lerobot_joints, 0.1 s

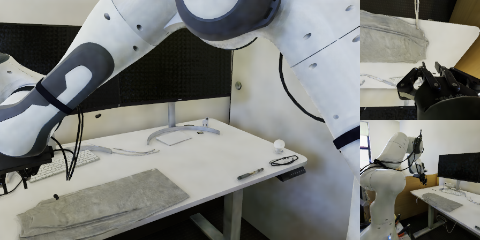R joints 31 36 12 -91 -31 141 58, 605 474 149, 36 3 -93, -8 100 0, 38. Camera -106 410 505, 82 -48 -30, -51 -86 0
{"j1.pos": 30.7, "j2.pos": 36.2, "j3.pos": 11.7, "j4.pos": -90.6, "j5.pos": -31.4, "j6.pos": 140.8, "j7.pos": 57.7, "grip.pos": 43}

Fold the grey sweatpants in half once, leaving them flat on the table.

{"j1.pos": 30.8, "j2.pos": 36.4, "j3.pos": 11.7, "j4.pos": -90.2, "j5.pos": -31.5, "j6.pos": 140.6, "j7.pos": 57.6, "grip.pos": 41}
